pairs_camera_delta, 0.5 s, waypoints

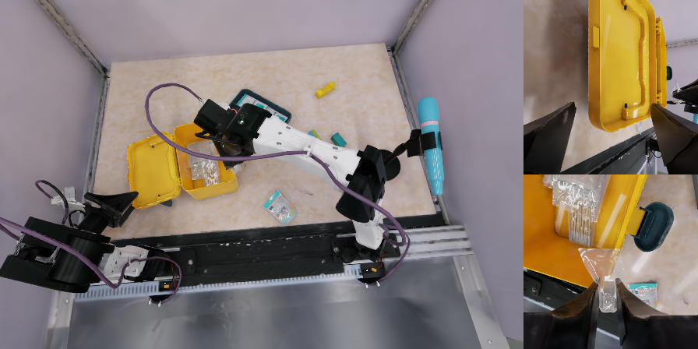R -84 -35 738, -28 8 96, 86 -42 29, 20. L -383 73 771, 34 -75 57, 43 -42 -80, 89. Camera 840, -2 -34 -94

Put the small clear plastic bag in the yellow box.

R: position x=-53 y=-5 z=-22 rotation rx=+4.5 ry=+1.6 rz=+13.7 grip=-20 | L: rotation rx=+0.1 ry=+0.1 rz=-0.1 grip=+1
